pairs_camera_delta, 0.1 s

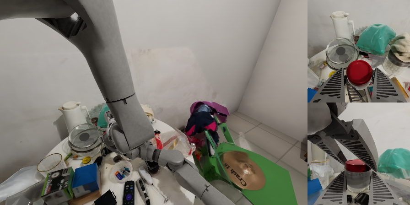R -217 195 648, -93 -18 32, 37 -46 81, 69. L -220 165 627, -46 26 85, 80 -30 52, 90. Base. Camera 642, -1 -87 -50

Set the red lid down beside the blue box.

R: position x=+0 y=+0 z=+0 rotation rx=+0.0 ry=-0.1 rz=+0.0 grip=-41 | L: position x=-1 y=+3 z=+1 rotation rx=-2.1 ry=+0.8 rz=-1.0 grip=+2 | base forward=+0 left=+0 turn_left=+0.0
